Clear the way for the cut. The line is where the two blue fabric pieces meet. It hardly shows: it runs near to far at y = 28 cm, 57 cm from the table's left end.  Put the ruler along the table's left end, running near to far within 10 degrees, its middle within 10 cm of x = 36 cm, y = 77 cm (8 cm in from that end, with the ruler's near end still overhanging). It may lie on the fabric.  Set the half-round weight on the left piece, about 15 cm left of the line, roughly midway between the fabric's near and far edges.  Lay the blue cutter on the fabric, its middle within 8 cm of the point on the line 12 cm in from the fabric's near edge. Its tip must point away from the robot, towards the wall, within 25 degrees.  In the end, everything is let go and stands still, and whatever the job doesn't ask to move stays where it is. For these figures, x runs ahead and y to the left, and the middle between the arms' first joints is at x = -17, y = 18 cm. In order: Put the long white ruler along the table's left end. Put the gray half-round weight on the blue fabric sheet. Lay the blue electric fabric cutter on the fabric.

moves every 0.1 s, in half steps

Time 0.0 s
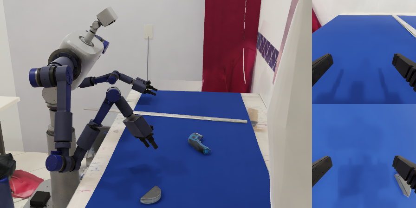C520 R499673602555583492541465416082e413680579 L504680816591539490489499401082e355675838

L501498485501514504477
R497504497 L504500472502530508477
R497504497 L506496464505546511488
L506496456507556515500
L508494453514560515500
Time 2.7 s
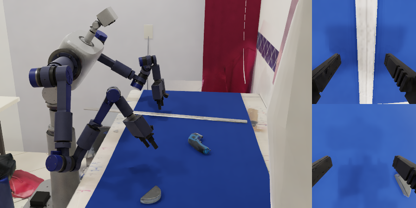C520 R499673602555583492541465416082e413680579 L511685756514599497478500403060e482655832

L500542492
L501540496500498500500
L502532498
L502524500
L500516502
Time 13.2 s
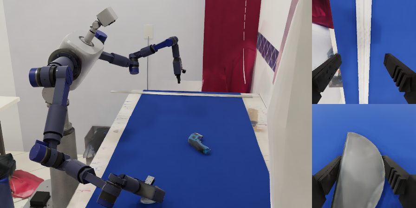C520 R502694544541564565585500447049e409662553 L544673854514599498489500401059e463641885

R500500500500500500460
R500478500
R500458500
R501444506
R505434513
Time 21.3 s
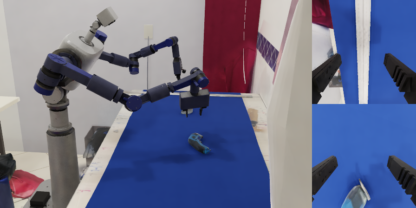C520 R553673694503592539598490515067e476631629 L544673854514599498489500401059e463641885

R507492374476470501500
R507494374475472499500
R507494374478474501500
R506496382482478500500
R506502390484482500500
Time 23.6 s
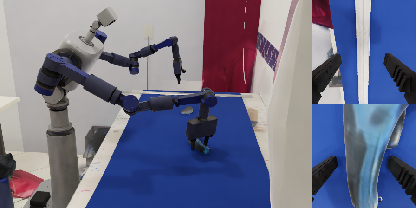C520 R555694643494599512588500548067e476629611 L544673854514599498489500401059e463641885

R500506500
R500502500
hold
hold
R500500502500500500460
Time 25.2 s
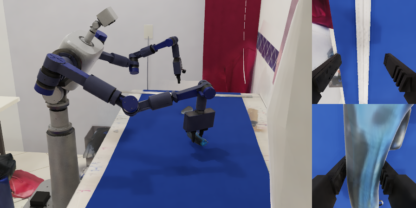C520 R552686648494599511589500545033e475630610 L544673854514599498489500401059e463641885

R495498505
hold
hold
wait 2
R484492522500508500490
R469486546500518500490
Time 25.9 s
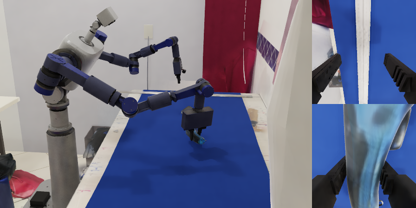C520 R549685651495599511592500540033e474633611 L544673854514599498489500401059e463641885

R452492568500528500490
R441494583500538500490
R436498588502544500490
R435500592502548500490
R435500592500552500490
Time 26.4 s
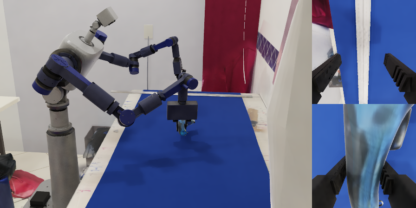C520 R533683673501599513600499498033e468647618 L544673854514599498489500401059e463641885

R438500590500554500490
R438498590500552500490
R438498588500554500490
R438498588502554500490
R438498588502554500490
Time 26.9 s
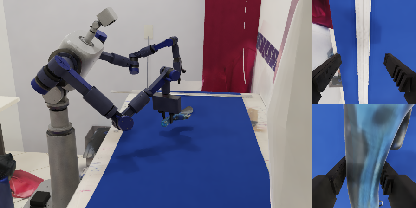C520 R517682697508599512585499447033e460656636 L544673854514599498489500401059e463641885

R438496590500554500490
R438498590500552500490
R435496592500550500490
R433496593500550502490e465500580
R436502588500542500490e466496569
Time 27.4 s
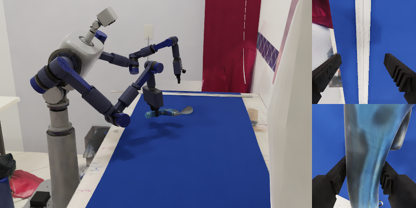C520 R500682721512599506548500412033e451659657 L544673854514599498489500401059e463641885

R441506583500536500490
R452514570500528500490
R458522561500520500490
R475532534500514500490
R489538515500508500490e494510491
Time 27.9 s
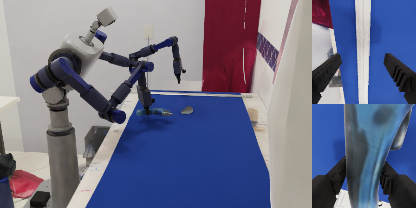C520 R490687735514599504528500404033e442660668 L544673854514599498489500401059e463641885

R497538505e504510481
R500532500
R500524498
R498518500
R500510500
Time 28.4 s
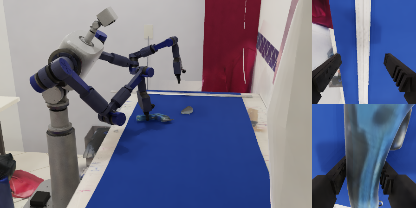C520 R489694735513599503527500404033e442662665 L544673854514599498489500401059e463641885

hold
hold
hold
R500500500500500500534
R500502500500500500534
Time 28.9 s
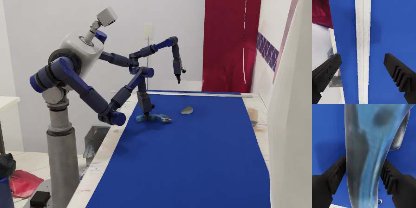C520 R490695735513599503527500404047e442662665 L544673854514599498489500401059e463641885

R500502500500500500527
R500498500500500500511
R500472500
R500448500e527476500
R498428500e534466505
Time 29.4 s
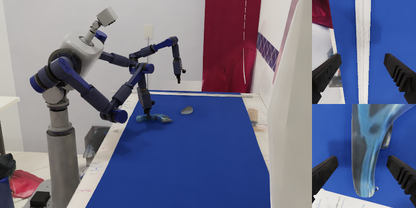C520 R490687735514599503526499404066e445659666 L544673854514599498489500401059e463641885

R498418498
R496424501
R496434501
R498464500
R500490500e513492493
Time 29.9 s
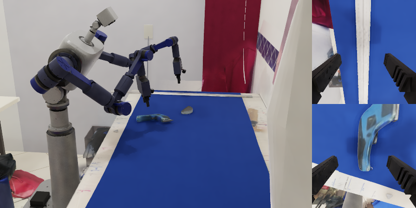C520 R489671736514599504527500404066e450651670 L544673854514599498489500401059e463641885

Re510496490
hold
hold
hold
hold
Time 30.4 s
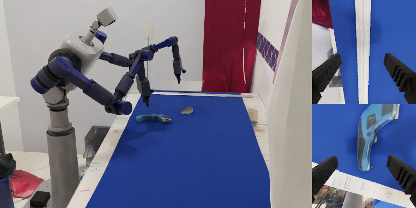C520 R489671735514599504527500404066e451651669 L544673854514599498489500401059e463641885

hold
hold
hold
hold
hold
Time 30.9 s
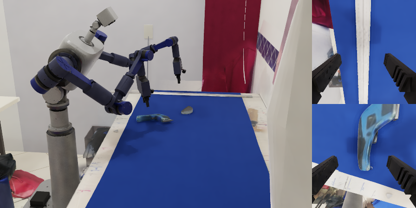C520 R489672735514599504527500404066e451651669 L544673854514599498489500401059e463641885

hold
hold
hold
hold
hold
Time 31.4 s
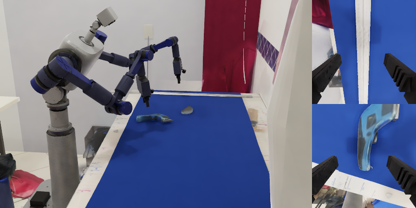C520 R489672735514599504527500404066e451651669 L544673854514599498489500401059e463641885

done
